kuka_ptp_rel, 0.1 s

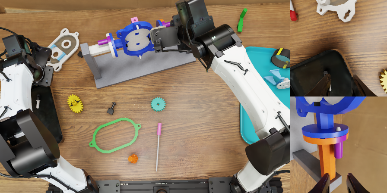R joints 25 105 104 -46 7 -82, 468 -51 278, 68 17 -71, 68 20 71, 21. L joints 23 107 81 -46 -3 31, 386 419 119, 28 17 -94, -12 -97 -21, 25. Camera 30 42 908, 33 2 -94, -2 -100 -2

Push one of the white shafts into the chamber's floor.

R: GRIP(20.2)
L: PTP_REL {A1 0.24, A2 0.10, A3 -0.15, A4 0.06, A5 -0.02, A6 -0.21}
L: GRIP(24.0)
